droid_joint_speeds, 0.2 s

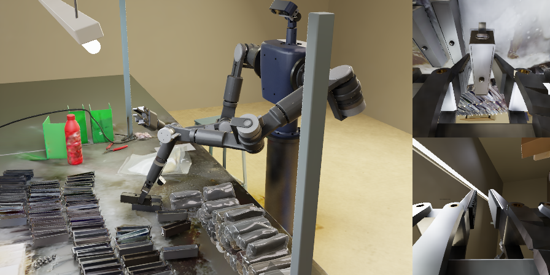R joints -80 89 115 -70 119 82 -4, 614 -266 360, 54 68 50, 15 51 -85, 18. L joints -151 -91 -29 48 -45 -64 -13, 664 31 89, 37 -23 -90, 48 87 -3, 29. Camera 984 1681 956, -32 -88 -34, -94 34 0

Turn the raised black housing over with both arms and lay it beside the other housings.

[0.00, 0.00, 0.00, 0.00, 0.00, 0.00, 0.00, 0.74, 0.20, -0.14, -0.11, -0.35, 0.25, 0.25, 0.23, 0.68]
